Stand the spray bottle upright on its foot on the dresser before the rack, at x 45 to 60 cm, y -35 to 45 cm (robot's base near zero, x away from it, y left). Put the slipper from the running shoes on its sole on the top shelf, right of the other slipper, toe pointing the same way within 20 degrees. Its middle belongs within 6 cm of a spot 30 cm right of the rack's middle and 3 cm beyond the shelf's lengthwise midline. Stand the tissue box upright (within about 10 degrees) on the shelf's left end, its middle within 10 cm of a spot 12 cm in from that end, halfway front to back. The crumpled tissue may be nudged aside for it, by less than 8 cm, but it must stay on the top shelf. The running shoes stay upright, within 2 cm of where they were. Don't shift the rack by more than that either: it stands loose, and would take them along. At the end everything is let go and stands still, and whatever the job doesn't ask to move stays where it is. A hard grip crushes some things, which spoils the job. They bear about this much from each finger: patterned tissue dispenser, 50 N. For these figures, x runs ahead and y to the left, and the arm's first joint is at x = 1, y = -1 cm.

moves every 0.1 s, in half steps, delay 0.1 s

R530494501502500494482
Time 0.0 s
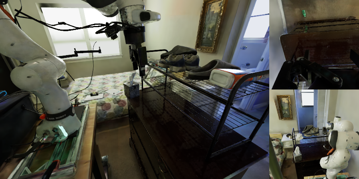C526 R508538359507600503473499596087e385452359

R559488503503500488482
R588484506505500483485
R581486507505500487495
R588486508507500488500
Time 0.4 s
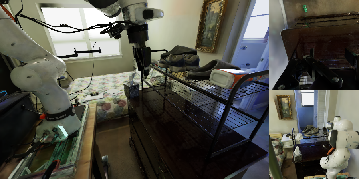C526 R514537359513599503473501596070e387452359

R597484507508500486500
R607480507508498481500
R588482506506498485500
R590484507506498485500
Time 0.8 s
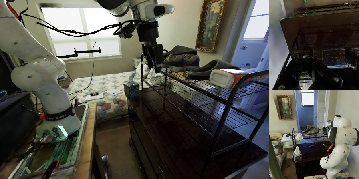C526 R526535360520598505474500597070e394450360

R597482507507498483500
R607480507508498481500
R589484504506498485500
R593488505505498487500
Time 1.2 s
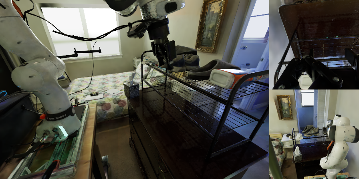C526 R538533361528596507475500597070e401450360

R597488505505498487500
R610486506507498483500
R591488505505498487500
R595492504503498486500
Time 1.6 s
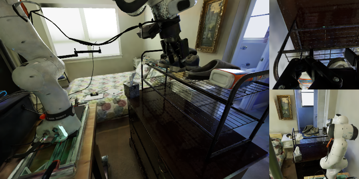C526 R549531362534593510475499597070e409450362

R600492504503496486500
R610492506504496484500
R592494503503498488500
R596498503503498488500
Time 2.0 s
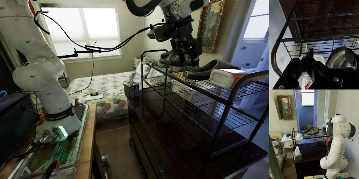C526 R561531363540591512475498597070e418451363

R602498503503498488500
R613496505503498486500
R596498503501498487500
R599502501501498487500
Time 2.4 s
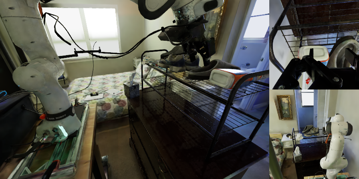C526 R573531364544589514475498597070e428453365

R602504503501498487500
R611502502501498487500
R595502500500498489500
R600506500500498489500
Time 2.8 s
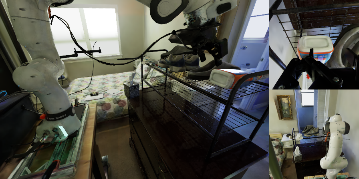C526 R585532365549586514475498597070e437456368

R605508497500498489500
R613510499503498488500
R596508498502498490500
R600512500502498490500
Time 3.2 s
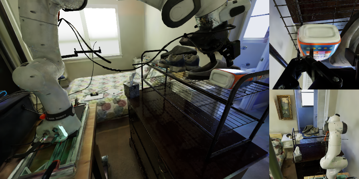C526 R597533365552584515475498597070e447461369

R605514502499498491500
R611512504500498489500
R596512503501498492500
R590512502503498493500
